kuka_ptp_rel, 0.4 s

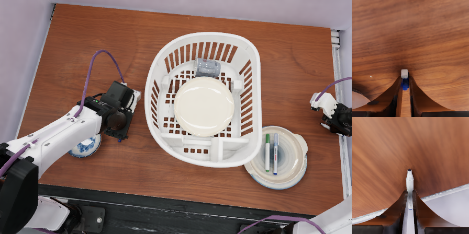R joints -28 128 94 -56 -9 -92, 370 -512 15, 9 14 -99, 90 -44 1, 8. L joints -20 103 57 -36 -1 -8, 271 201 14, 12 -4 -99, -21 -98 1, 11. Camera 144 3 778, 26 3 -96, 11 -99 0

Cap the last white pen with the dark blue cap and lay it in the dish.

R: PTP_REL {A1 3.13, A2 -10.55, A3 -5.77, A4 -4.59, A5 -2.62, A6 8.73}
R: GRIP(0.0)
L: PTP_REL {A1 2.64, A2 -13.23, A3 1.57, A4 -8.35, A5 6.46, A6 -3.31}
L: GRIP(0.0)
